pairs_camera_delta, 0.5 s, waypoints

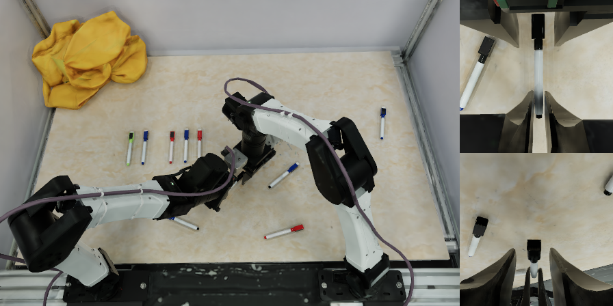R 28 59 1021, -4 55 84, 73 58 -35, 34. L -17 102 994, 49 -9 87, 73 59 -35, 8. Camera 975, -3 -48 -87

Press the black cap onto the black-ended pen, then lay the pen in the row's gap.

R: position x=+35 y=-39 z=+0 rotation rx=+0.1 ry=+1.2 rz=+0.0 grip=+26 | L: position x=-33 y=+11 z=-8 rotation rx=-0.2 ry=-1.4 rz=-2.1 grip=-8
